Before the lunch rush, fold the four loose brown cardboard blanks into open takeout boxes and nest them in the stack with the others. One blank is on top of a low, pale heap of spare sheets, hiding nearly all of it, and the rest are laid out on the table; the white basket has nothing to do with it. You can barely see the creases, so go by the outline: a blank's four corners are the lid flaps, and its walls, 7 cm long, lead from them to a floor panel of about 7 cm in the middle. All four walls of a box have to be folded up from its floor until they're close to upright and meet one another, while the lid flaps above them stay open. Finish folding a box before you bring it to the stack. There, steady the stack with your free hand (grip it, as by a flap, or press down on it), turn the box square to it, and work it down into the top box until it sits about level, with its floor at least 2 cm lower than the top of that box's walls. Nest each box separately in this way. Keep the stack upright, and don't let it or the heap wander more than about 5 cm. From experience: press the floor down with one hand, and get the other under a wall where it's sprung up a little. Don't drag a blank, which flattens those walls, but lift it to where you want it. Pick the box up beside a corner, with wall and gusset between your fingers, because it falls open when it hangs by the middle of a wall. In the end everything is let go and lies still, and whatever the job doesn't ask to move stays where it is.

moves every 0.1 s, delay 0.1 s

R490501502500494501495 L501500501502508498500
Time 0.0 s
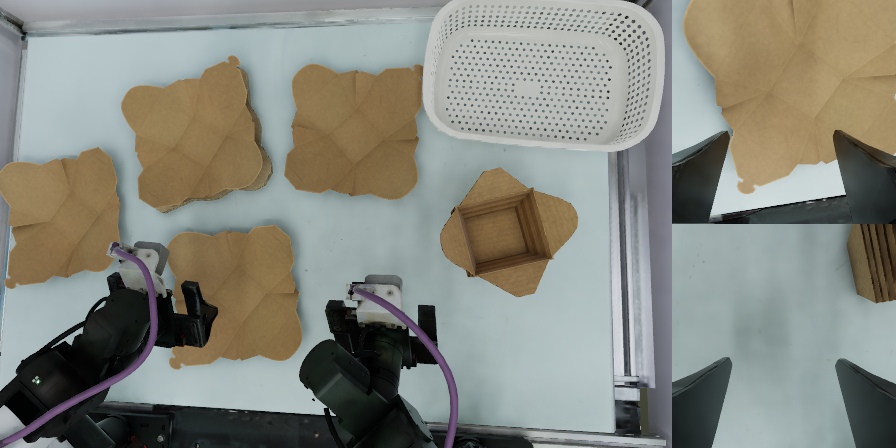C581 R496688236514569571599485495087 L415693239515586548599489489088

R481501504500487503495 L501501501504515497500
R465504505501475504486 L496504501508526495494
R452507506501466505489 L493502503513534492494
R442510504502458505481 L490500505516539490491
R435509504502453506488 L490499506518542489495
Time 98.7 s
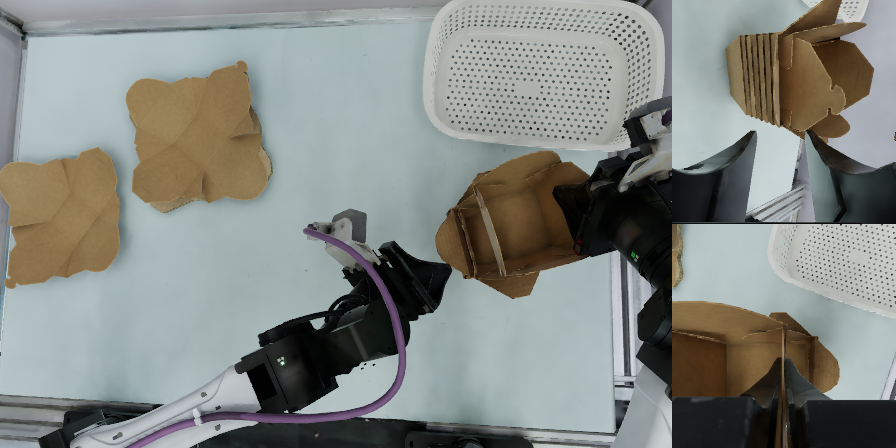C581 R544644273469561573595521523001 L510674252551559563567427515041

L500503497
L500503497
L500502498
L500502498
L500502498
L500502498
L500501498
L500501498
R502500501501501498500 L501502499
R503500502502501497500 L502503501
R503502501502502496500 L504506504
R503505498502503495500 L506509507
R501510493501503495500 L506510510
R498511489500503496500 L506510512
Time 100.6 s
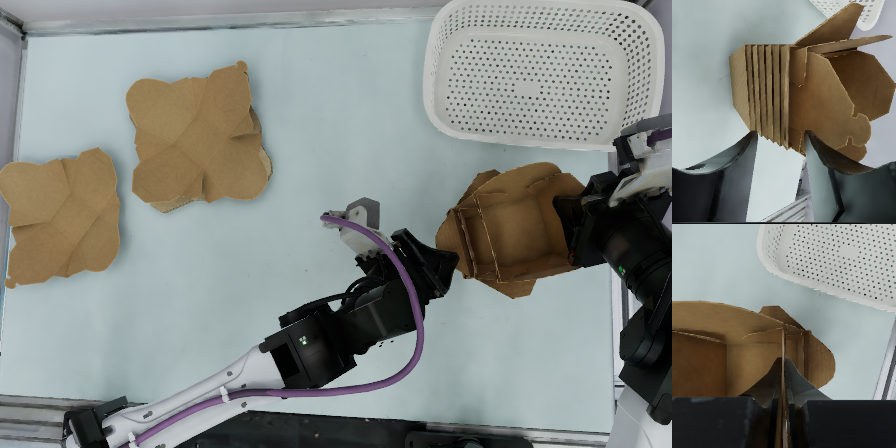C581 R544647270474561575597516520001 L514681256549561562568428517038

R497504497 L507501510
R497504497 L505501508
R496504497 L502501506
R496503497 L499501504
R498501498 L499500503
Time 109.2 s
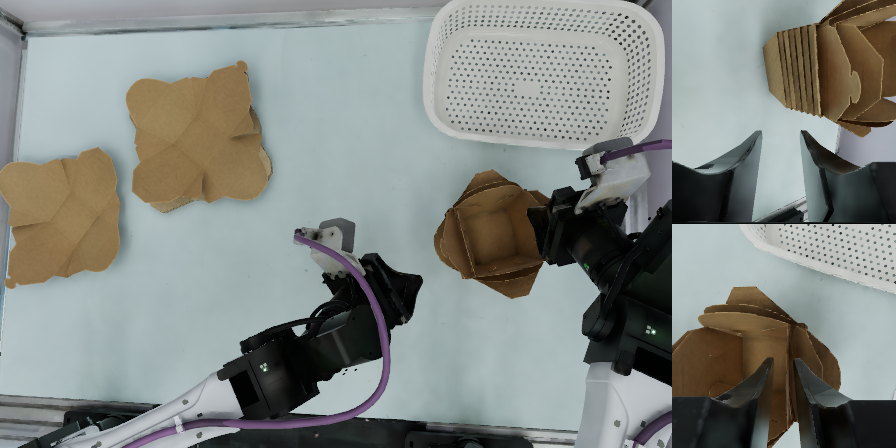C581 R545668270473563573596517521018 L500679249546564561580440503032

R505457493504498502508 L442508521522526530500
R505454493507499503500 L441508522522527531500
R506460492508500503500 L445505520523529531505
R504465492509500503500 L448504519523530531505
R501475492507499502500 L448504520523530531500
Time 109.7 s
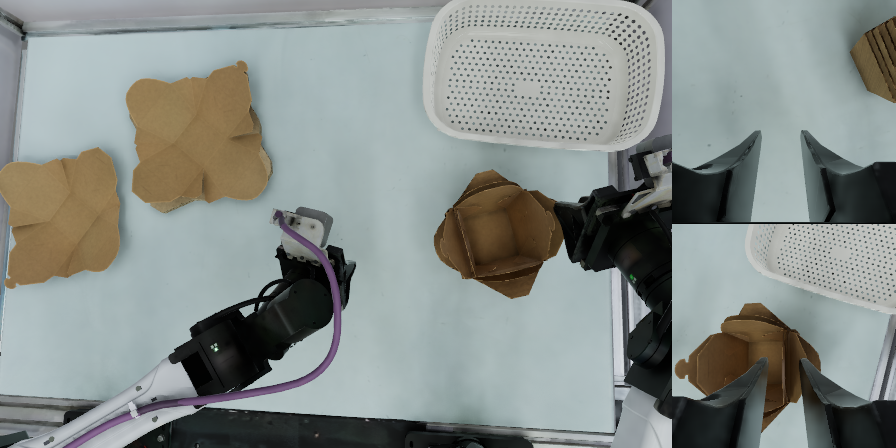C581 R550652270474556578597516521027 L476685256536567565593479469035

R498480493506499501500 L449504522523530531500
R496485495504499500500 L448505523523529531500
R495489496503499500500 L449504523524529531500
R496491497 L450504523524530531500
R496492497 L451503524525530530500
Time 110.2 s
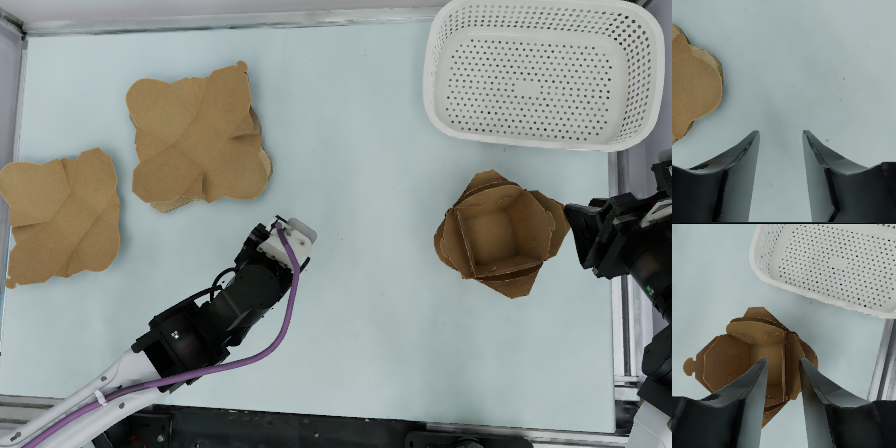C581 R551648268473553580596517521027 L452692263529567569576527441037

R496492497 L452501526525530530500
R496492497 L454501526526530530500
R497493497 L456500526525531529505
R497495498 L458500525525531529505
R498498500 L464503524522527524505
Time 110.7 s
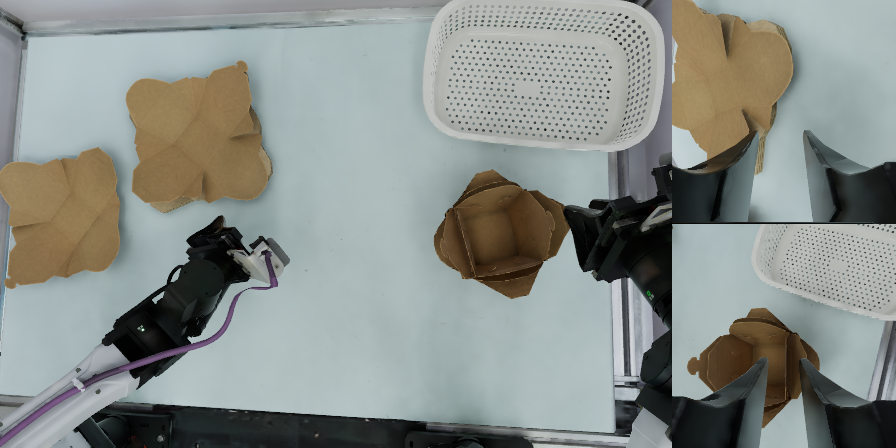C581 R550645268473551581596515522027 L426701271523562575531569434041

L471504523520523519500
R501503501 L486509520515518510500
R501503501 L496516518511513504500
R501503501 L504520513506509500500
R500502501 L507521507502507498500
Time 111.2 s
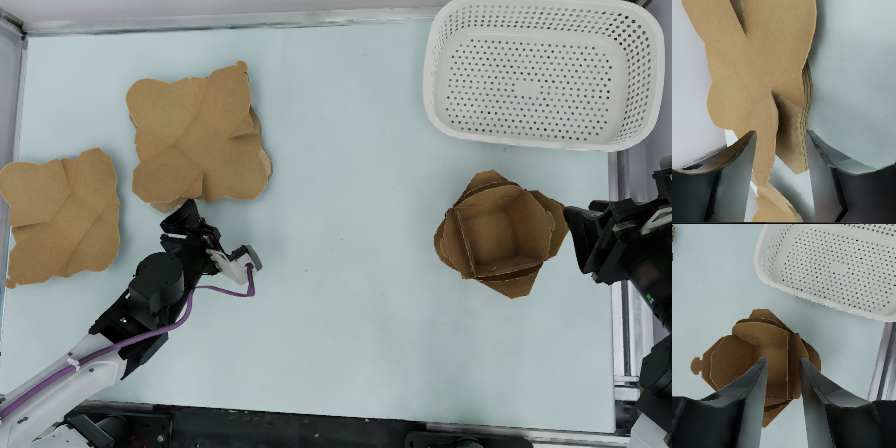C581 R550645267473551582596516522027 L414706277523556580506581441042

R501502501 L508511504502506497500
R501502501 L508503502502505495500
R501502501 L507502501502504495500
R501502501 L507503500501504495500
R501502501 L506504499500503495500
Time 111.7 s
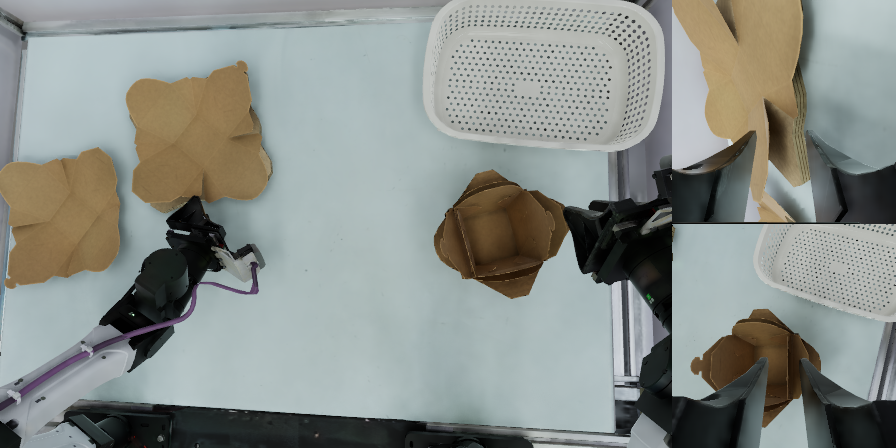C581 R550645267473551582596516522027 L415709279524555580503582443042

R501502501 L506505498500503495500
R501502501 L505506498499503496500
R501502501 L503505498499502497500
L502502499
hold
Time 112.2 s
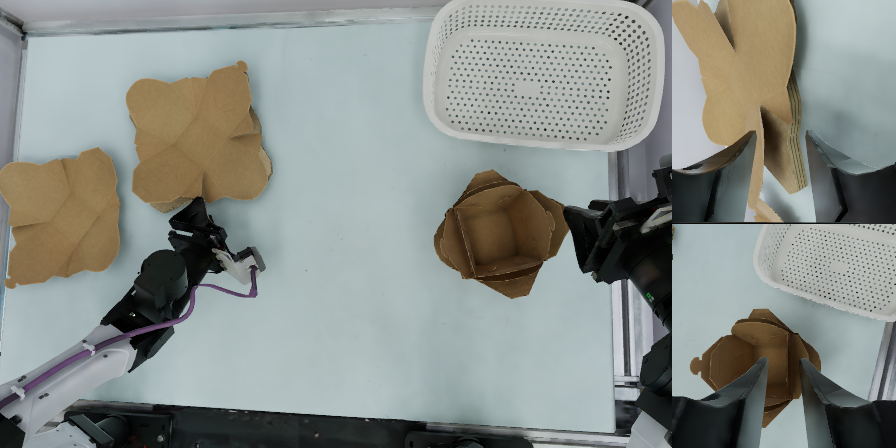C581 R550645268473551581596516522027 L416710279528555579503582442042

hold
hold
hold
hold
L500501501
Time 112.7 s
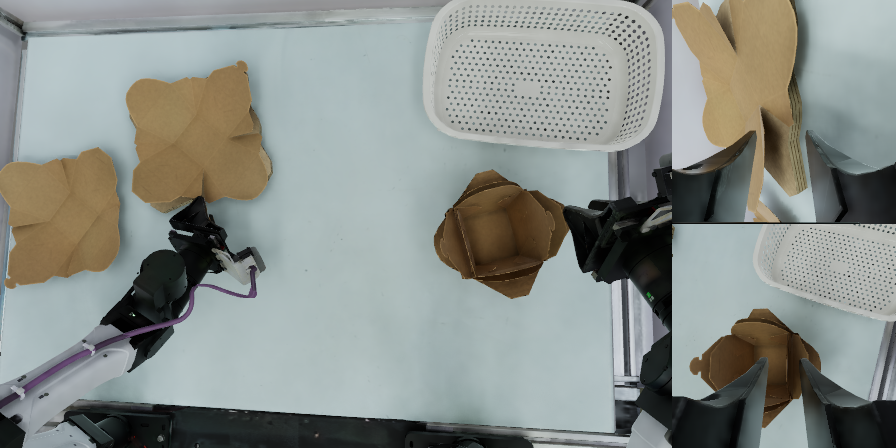C581 R550646268473551581596516522027 L416710279529554579504582442042

L500502503
L499504507
L499507510
L499507513
L501504516
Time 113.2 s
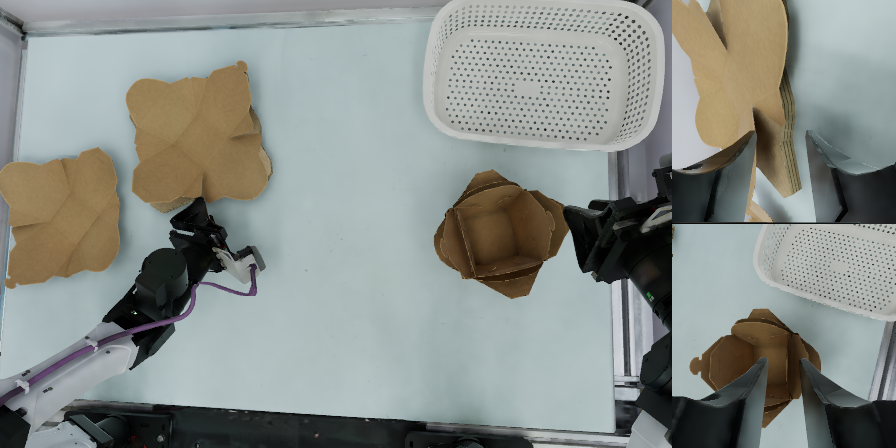C581 R550646268473551581596516522027 L415714279527557578504580440042

L503497519503501499500
L503496519503501499500
L503496517
L503496516
L503496514
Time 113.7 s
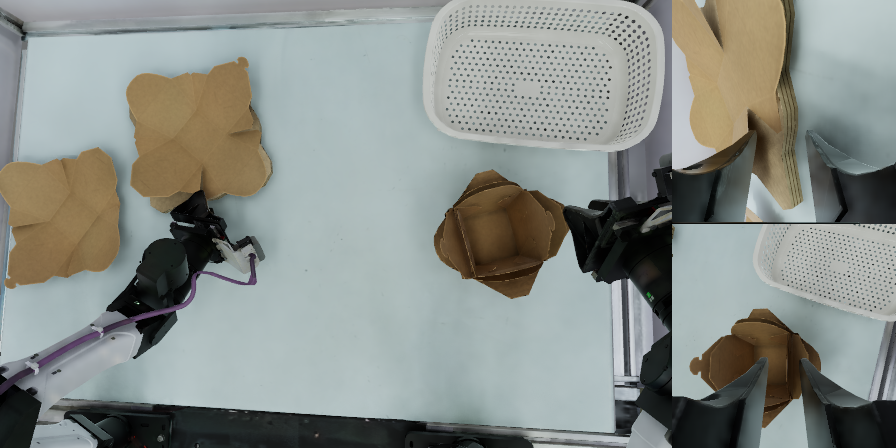C581 R550646268473551581596516522027 L415714283528555579506581442042

L503496512
L503496510
L503496508
L503496507501502502500
L503496507501502502500
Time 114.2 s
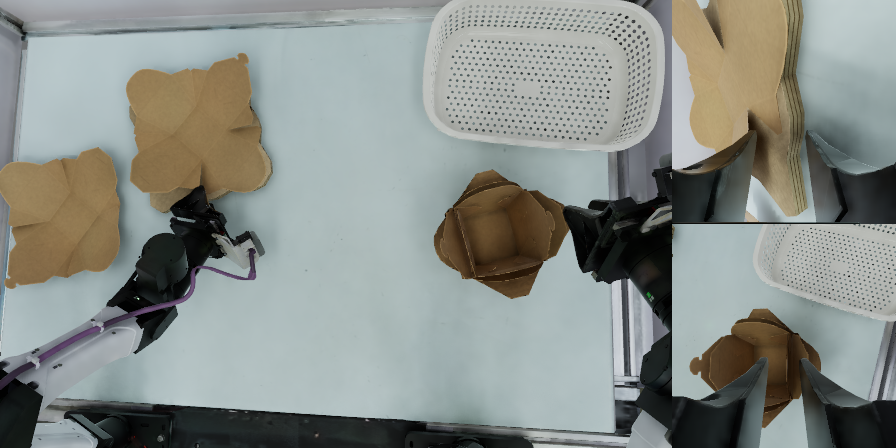C581 R550646268473551581596516522027 L415714285528554579507581442042

L503496507
L502497506
L501499503
hold
hold
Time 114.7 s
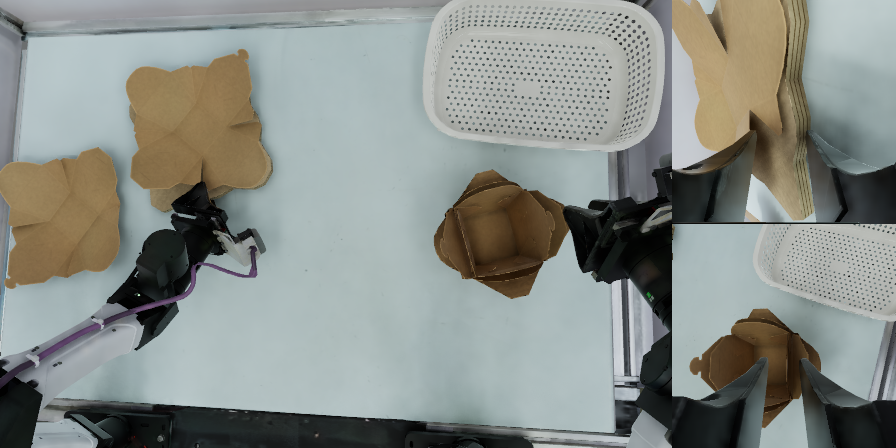C581 R550646268473551581596516522027 L416713286529554579505581442042

hold
hold
L500499498500499500494
L500498496500499500494
L498493494502501501490
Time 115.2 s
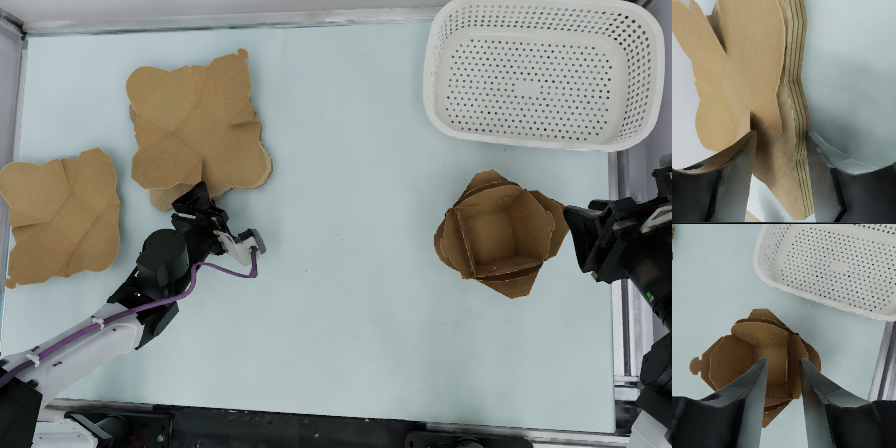C581 R550646268473551581596516522027 L416714286529555579504581442037

L497488493505502502494
L490481494508504504494
L484474496512505505500
L481470501513505504500
L483470506513504503500
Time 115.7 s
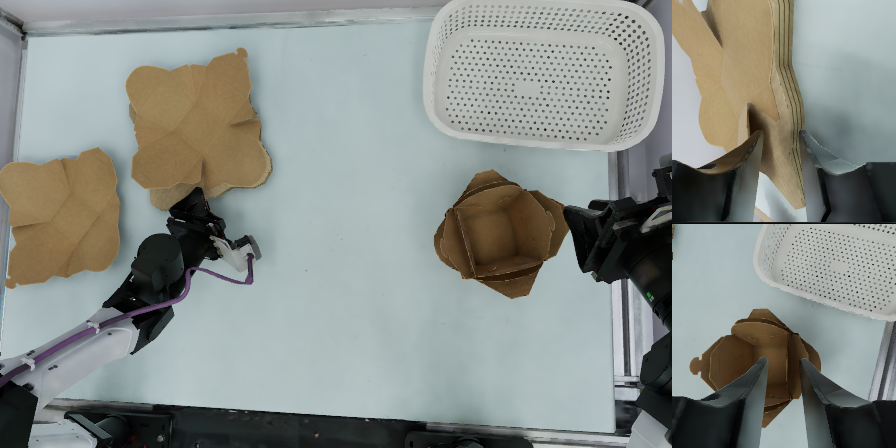C581 R550646268473551581596516522027 L412713285528554579498583444030

L492479509510504501500
L500487510508503500500
L505494510505503499495
L507499513504502499495
L508502515503501499493
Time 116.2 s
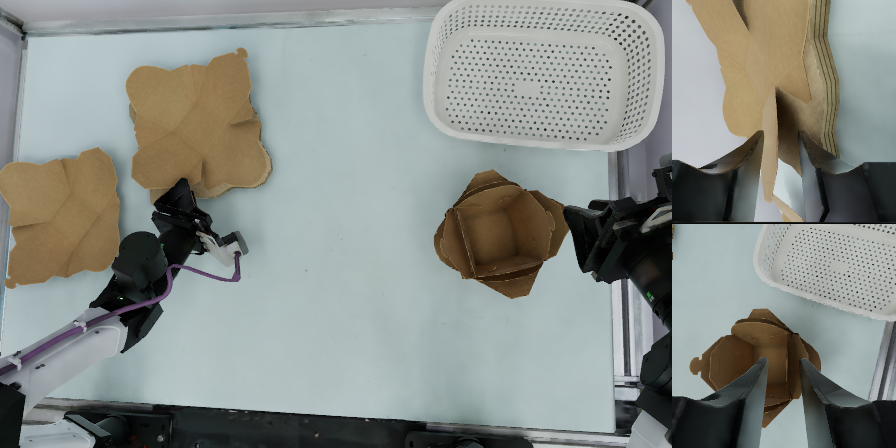C581 R550646268473551581596516522027 L409709289529549583494587451028

L507501515503501499500
L506498512503501498475
L505495509503500498478
L504494505503500498486
L502500500
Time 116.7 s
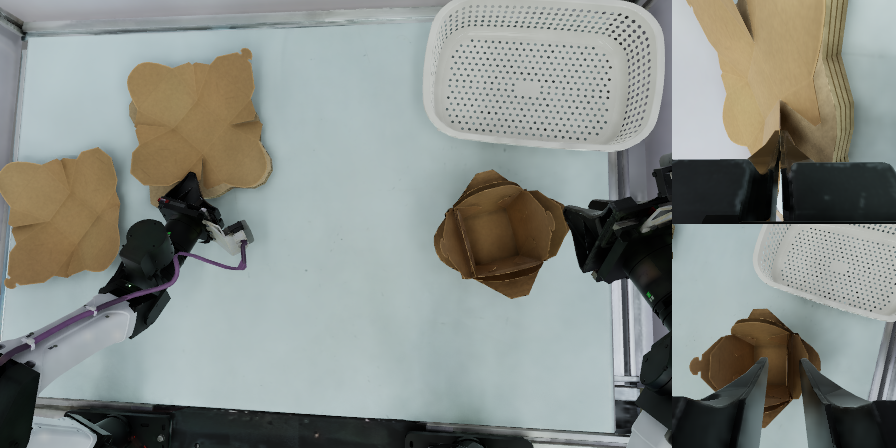C581 R550645268473551581596516522027 L411709294529547583494588453001

L501502496
L501500495
L502499488
L503498481501499499500
L503498471
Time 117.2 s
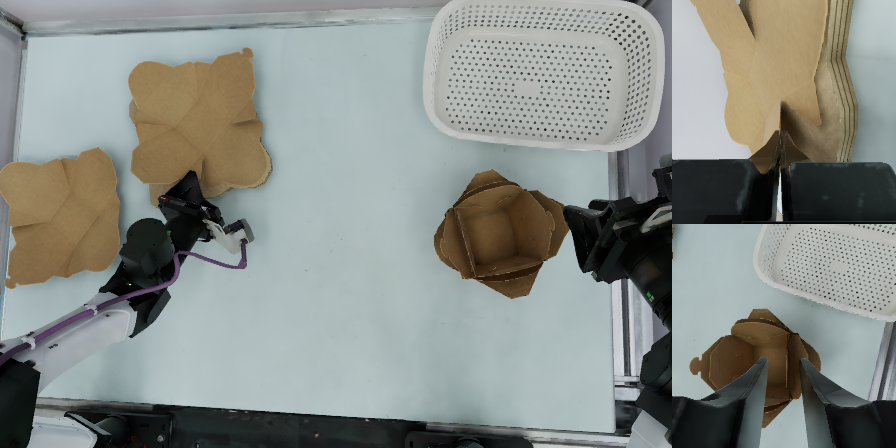C581 R550645268473551581596516522027 L411710294529546584494588453001

L503497463
L504497459
L503497459
L502497466500498497500
L500498473499498497500
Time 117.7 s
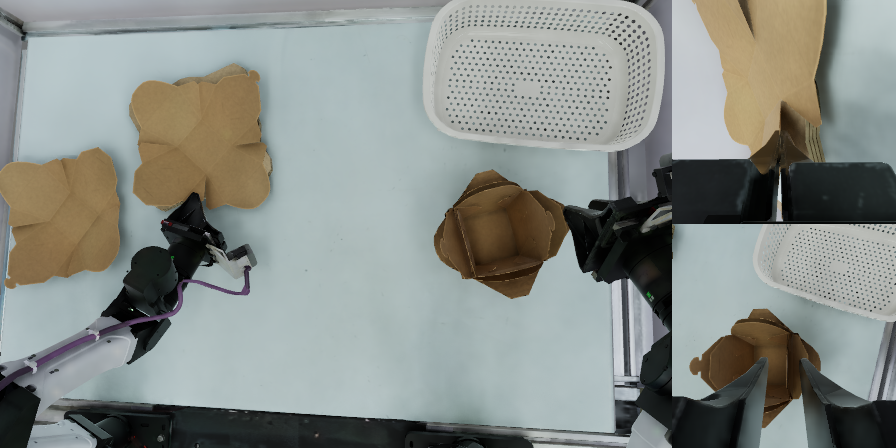C581 R550645268473551581596516522027 L412710282530547583492588454001

L499498482500498497500
L498498487500497497500
L498498490500498497500
L498498491500498498500
L498498491500498498500
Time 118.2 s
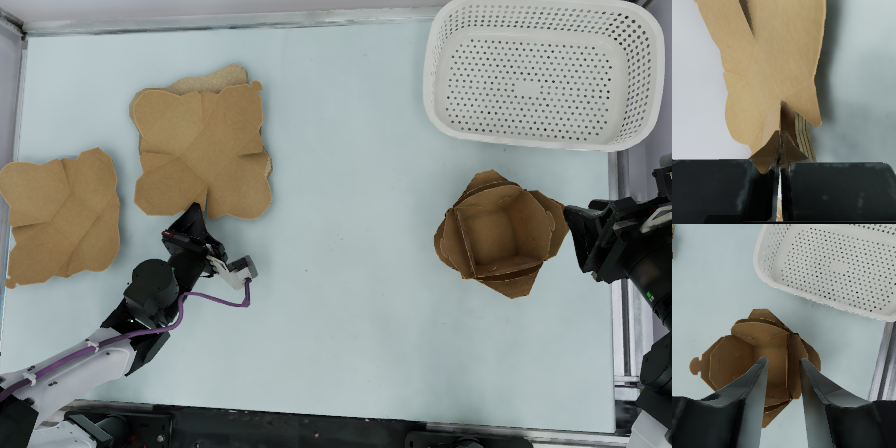C581 R550645268473551581596516522027 L413710279531547583492588453001

L498498491500498498500
L498498492500498498500
L499498495
L499498499
L500498500
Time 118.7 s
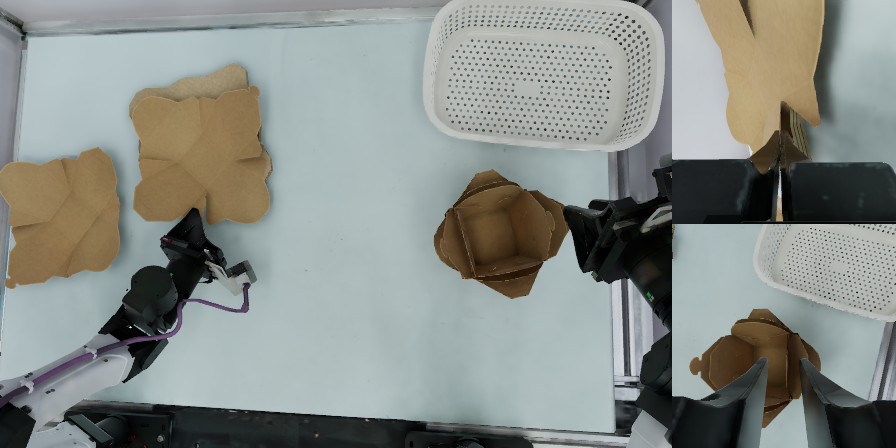C581 R550645268473551581596516522027 L412710277530547583494588453001

L500498501
L500498501
L500498501
hold
hold
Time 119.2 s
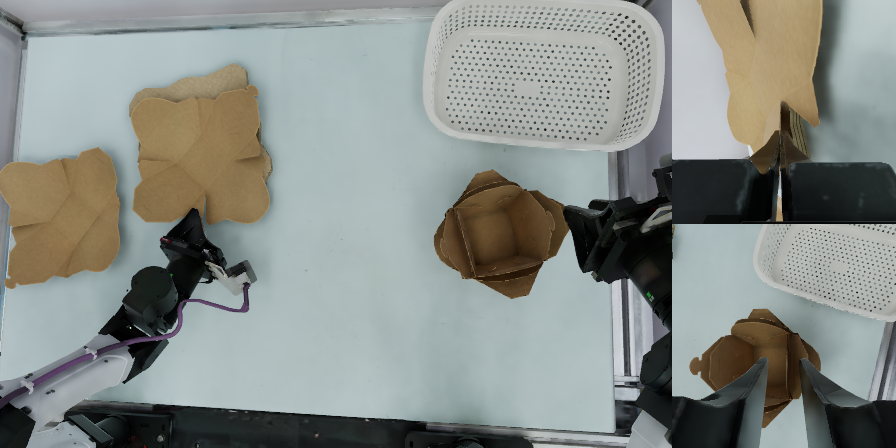C581 R550645268473551581596516522027 L412709277530546583495588453001

hold
hold
hold
L500500501500500500520
L500500501500500500520
L500501500500500500518
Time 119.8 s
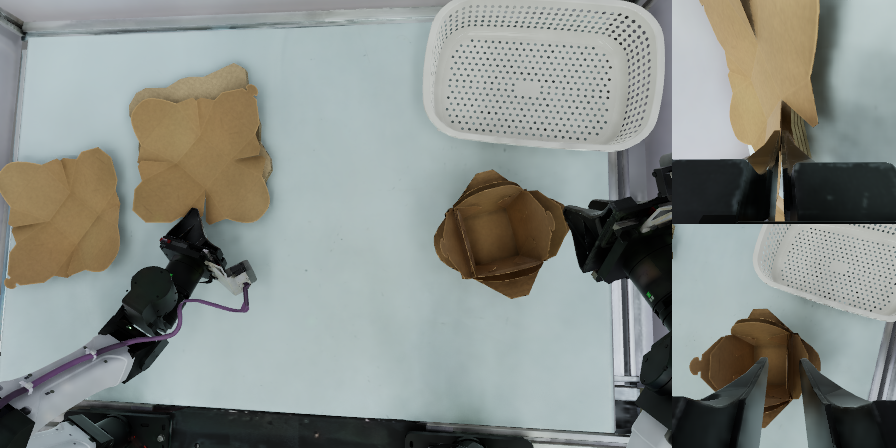C581 R550645268473551581596516522027 L412709277530546583495588453010

L499501499
L498500495
L496499490499500500500
L496499485496499498515
L498499482494498497515
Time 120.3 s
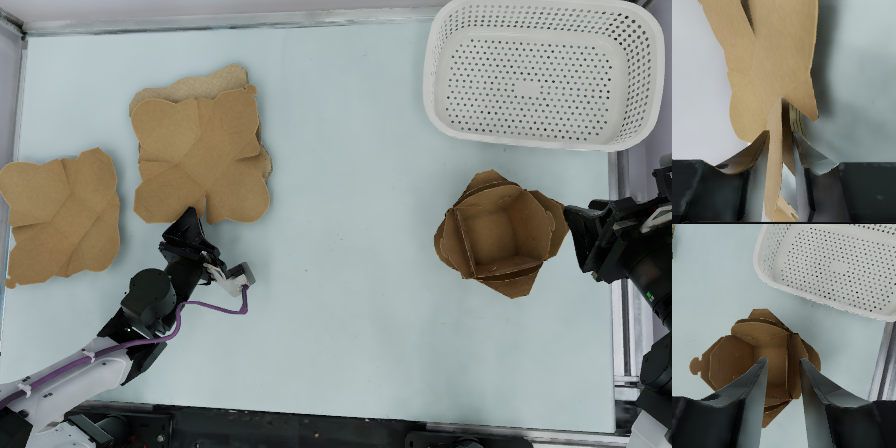C581 R550645268473551581596516522027 L411708275530546584495588453023

L504503485492497494529
L508509487490496493519
L508517494490497495522
L507519501492498497510
L505515510495498498507
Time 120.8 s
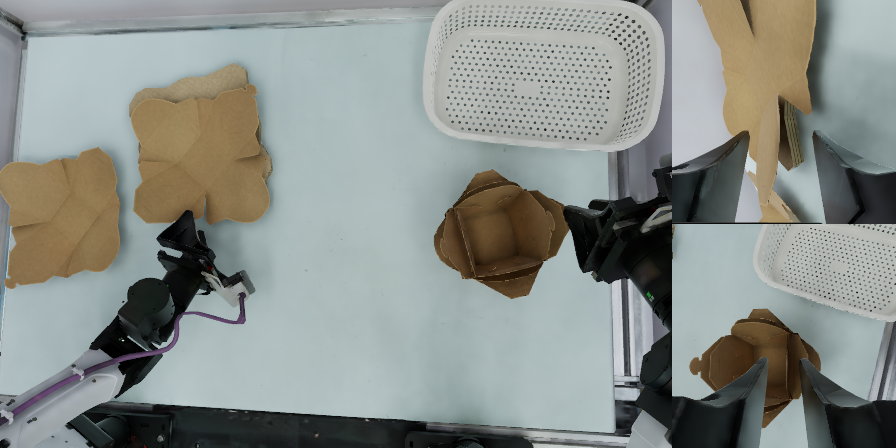C581 R550645268473551581596516522027 L413707272531549582501586448057

L504515515496499499500
L502513516497499500500
L501509517
L500506518
L500505518
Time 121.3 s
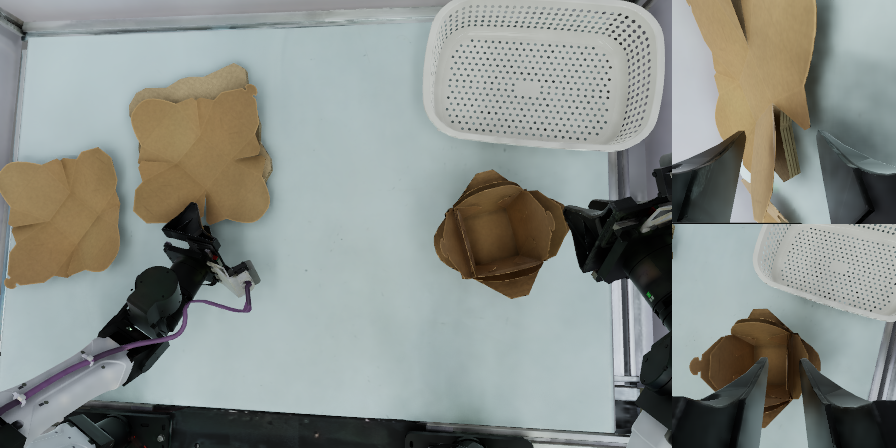C581 R550645268473551581596516522027 L414710276529550581503585447060

L501506514
L502508511497502500500
L503509507497502500500
L503510505497502501500
L503511503497502501500
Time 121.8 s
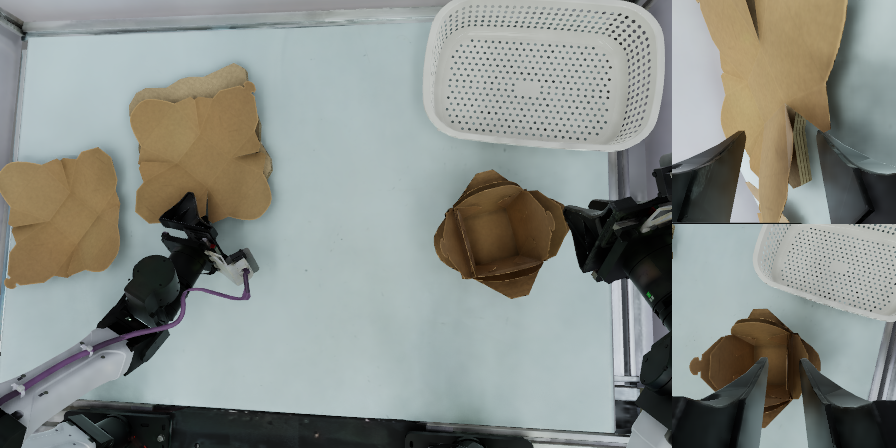C581 R550645268473551581596516522027 L414709279529549582505585448060

L502510503497502501500
L503510503497502501500
L503510503497502501500
L502509502497502501500
L501506501
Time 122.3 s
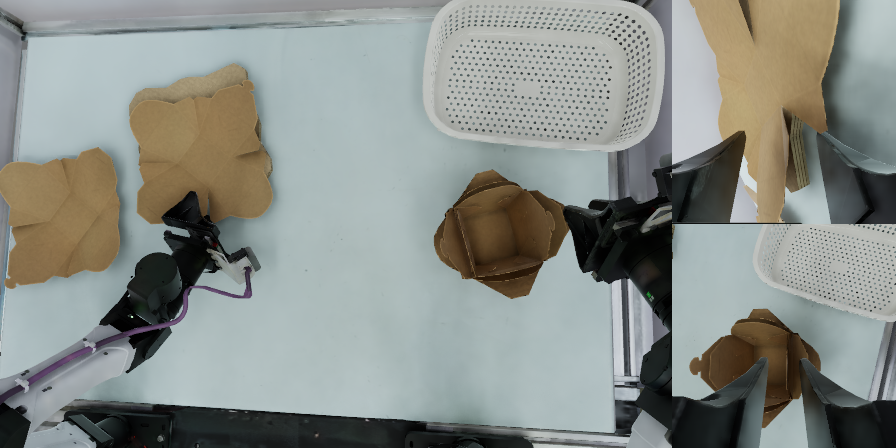C581 R550645268473551581596516522027 L414711280529551581504584446060

L500502500
hold
hold
hold
hold
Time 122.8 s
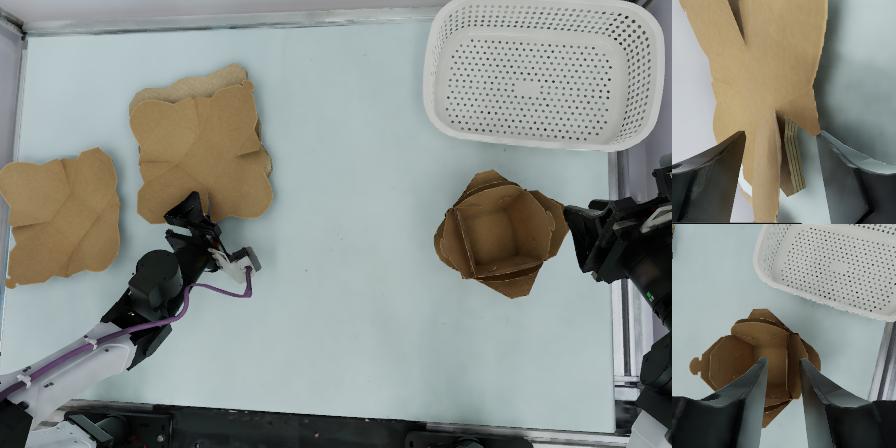C581 R550645268473551581596516522027 L414711280530552580503583445060

L500499499501498500500
L499500498500496500500
L503500497500494500500
L505500496500493500500
L509499499500494499500
L508501501500496499500
L502501505500496499485
L497501506500496499485
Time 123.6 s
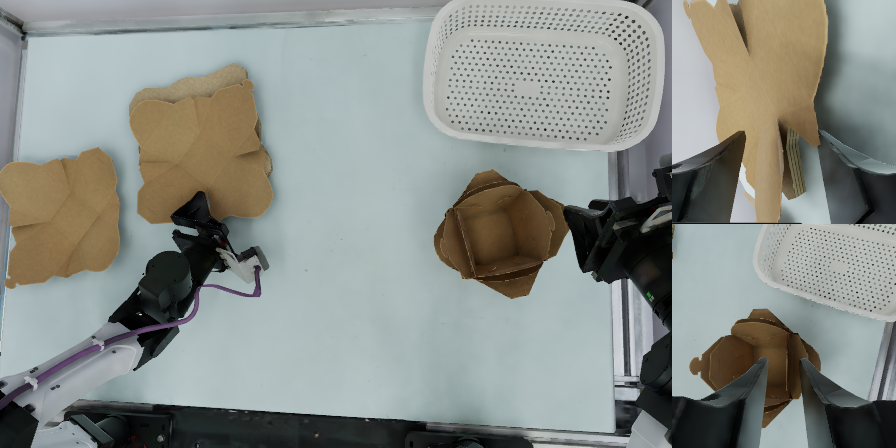C581 R550645268473551581596516522027 L417711280528552581503584445057

L495499507500496499467
L493498507500496499477
L492500507500497499474
L491502506500497499489
L493503503499497500479
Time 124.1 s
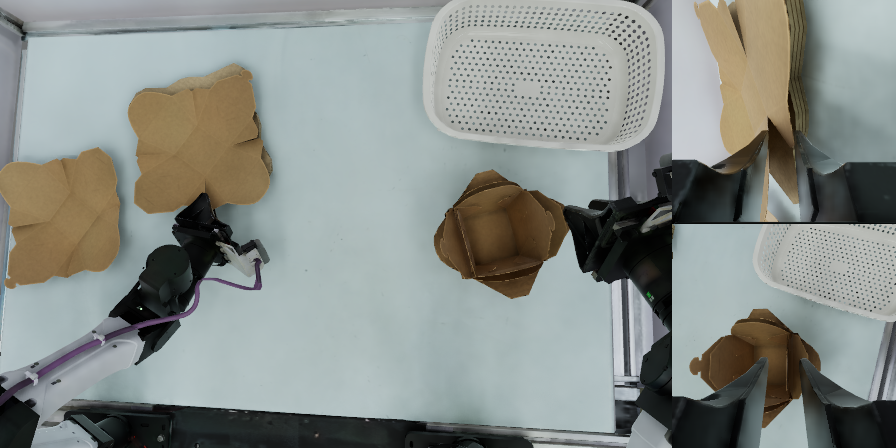C581 R550645268473551581596516522027 L417710282527551582505584446019

L497502502500498500485
L500499502500499499492
L499502499
L498506497
L497506496
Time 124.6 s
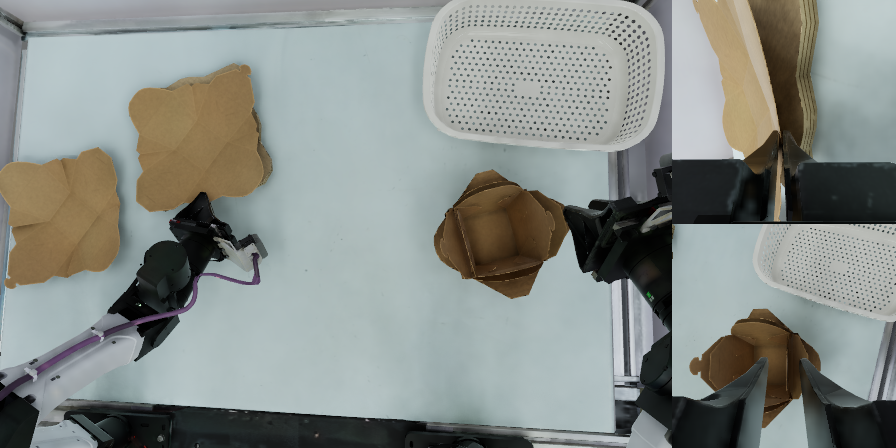C581 R550645268473551581596516522027 L416709284526550583506585447004

L497506497
L497506497
L498506497
L497506497
L498506497
L498506497
L498505497
L498505497
L498505497
L498505497
L498505497
L498505497
L498505497
L498505497
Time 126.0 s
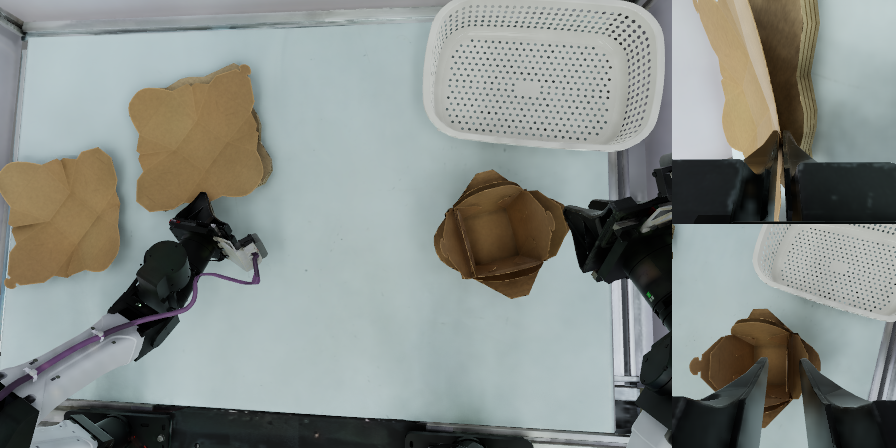C581 R550645268473551581596516522027 L416709284526550583507584447004

L498505497
L498504496
L497502496498500502497
L497496495497500502497
L497490495496500503497
L497477494496500503497
L498464495496500502497
L499451499
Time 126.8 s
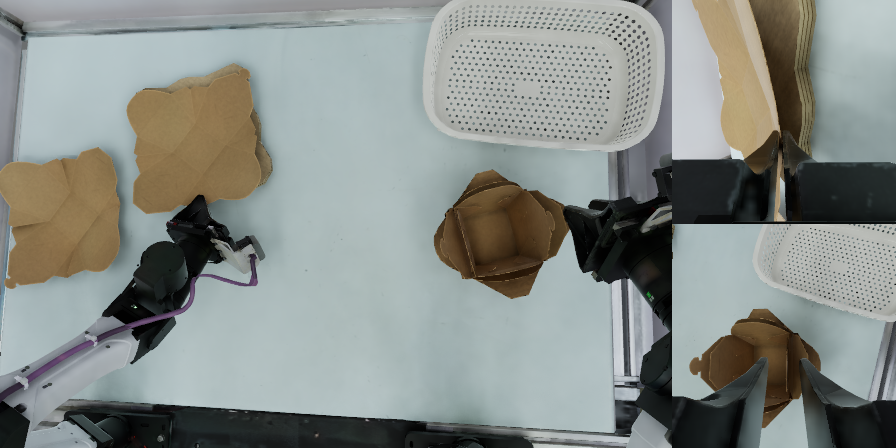C581 R550645268473551581596516522027 L414708282525554580505582443004

L502440503501500500498
L505438508505501498498
L507440510509501497499
L508450512510502497499
L510454515512502497500
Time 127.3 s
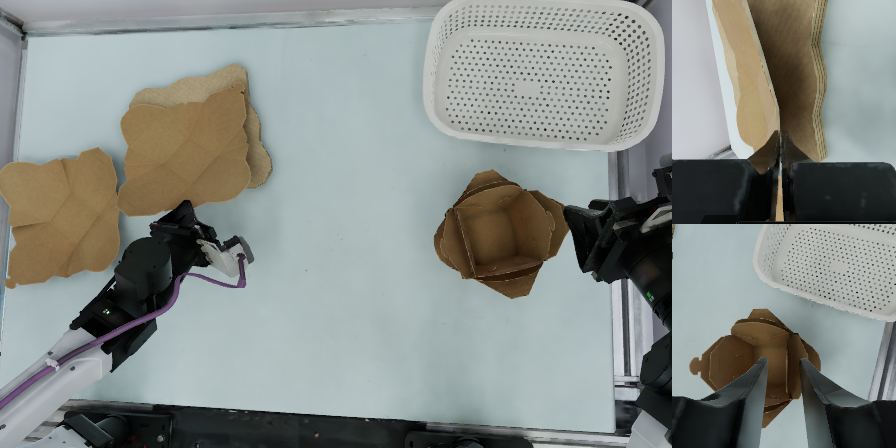C581 R550645268473551581596516522027 L413700279522561576504578437002

L511455517513502496500
L511455517513502496500
L511455517514502496500
L511455517514502496500
L511457516513502496500
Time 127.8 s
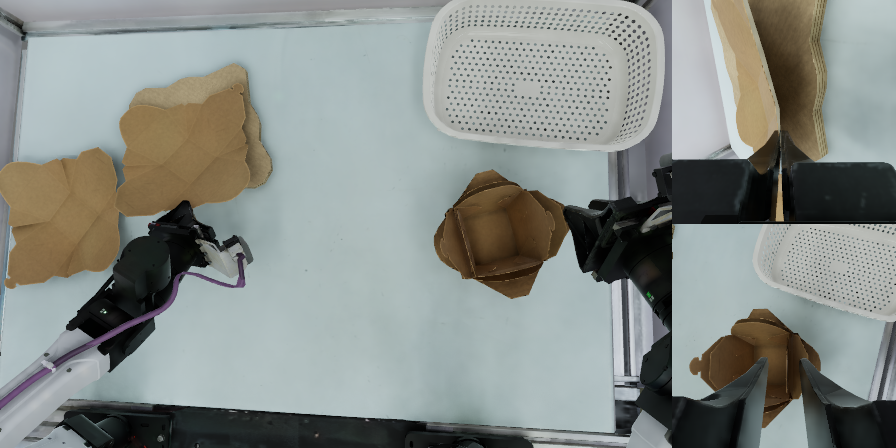C581 R550645268473551581596516522027 L413699279522561576504577437001

L509463514512502497500
L507476510509502498500
L503490505505501500500
L501500502
L500503500
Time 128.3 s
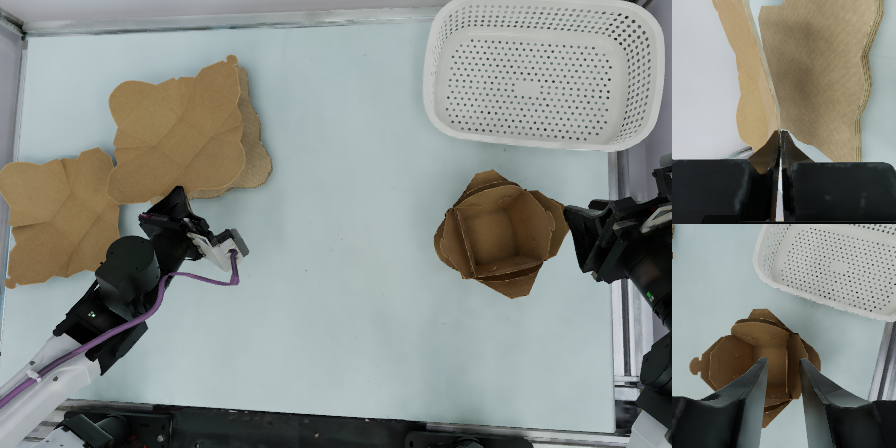C581 R550645268473551581596516522027 L415688283526551582507584446001

L500504499
L500505499
L500506499
L500506498
L500506498
L500506498
L500506499
L500506499
L500506498
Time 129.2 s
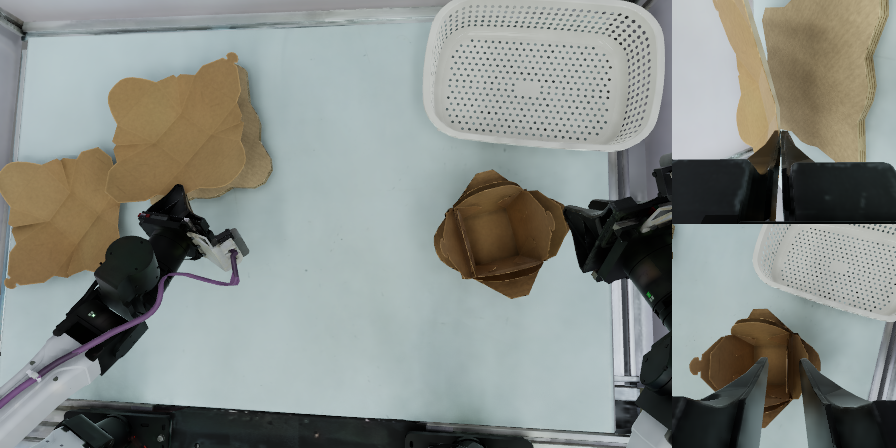C581 R550645268473551581596516522027 L415687284526551582507584446001

L500504499
L500502499
L499502499
L499502499
R489499497500496499500 L500501491
R478497493500492499500 L500501483499498501500
R454494486501484498500 L504498466
R431491479502477497500 L507490452500497499500
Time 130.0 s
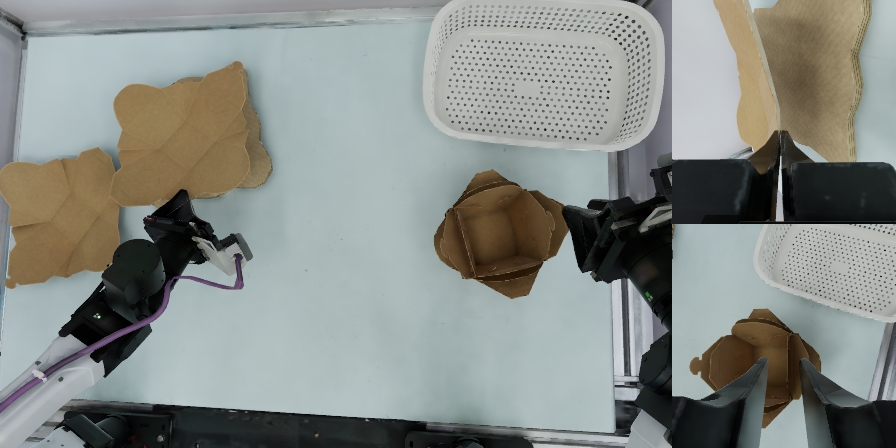C581 R548646268472552581596516524027 L416691281525553581504583444001

R412491472504471497500 L508484441502496498500
R404493468505468497500 L507484436502495497500
R404502468505467497500 L505493435501494498500
R406510470504468497500 L502501435499493499500
R409519472504469498495 L500508435499492499500
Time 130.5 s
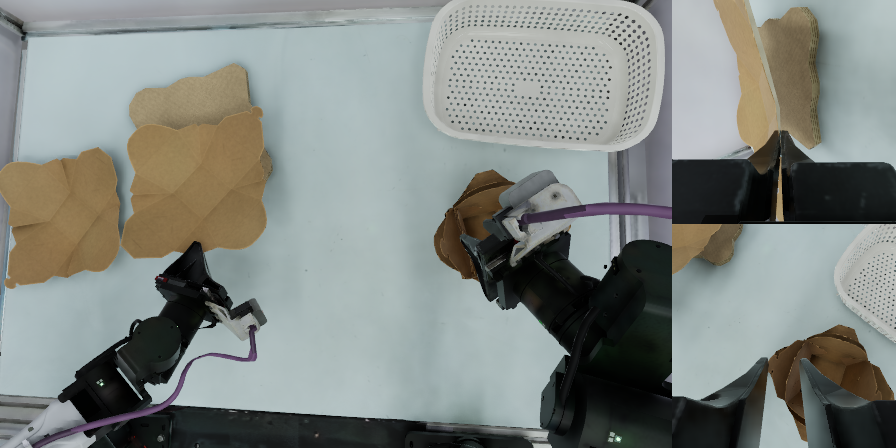C581 R516643260448550569582508556027 L424686258530550581503585447001

R413522476505470497495 L498511436499491499500
R417527479507471497494 L496514438500491499500
R419529481508473497500 L495516440500490499500
R421535483509474497500 L495519443501491499500
R422538484509475498500 L496520445501491499500
